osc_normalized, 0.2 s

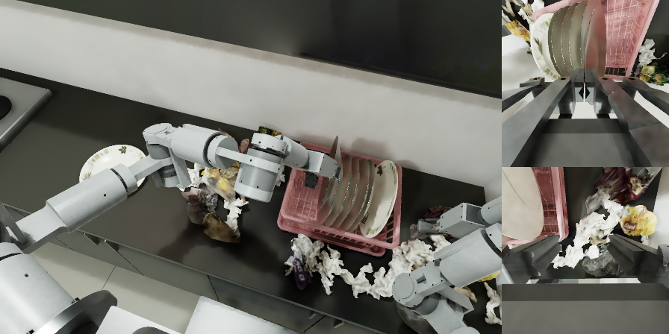R 446 -372 212, 16 0 -99, 1 -100 0, 67. L 493 -62 311, 49 -37 -79, 19 93 -31, 2. Camera 15 -10 981, 53 18 -83, 33 -94 0

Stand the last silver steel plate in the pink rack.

[0.000, 0.000, 0.000, 0.000, 0.000, 0.000, -0.84, 0.019, 0.010, -0.103, 0.002, 0.003, 0.004, 1.00]
